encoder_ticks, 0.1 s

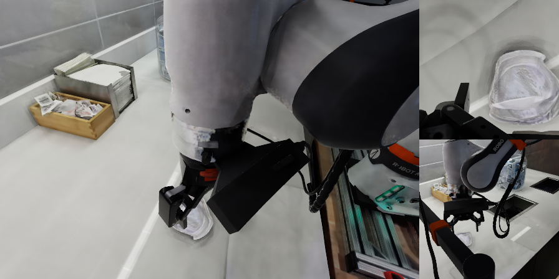R joints 10 11 26 -130 -7 139 70, 420 316 61, -4 0 -100, 49 87 -2, 88. Camera 380 499 396, 17 -72 -67, -94 -32 10
2162,2171,2349,568,1973,3626,2844,88

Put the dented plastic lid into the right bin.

2168,2177,2343,569,1949,3648,2862,88
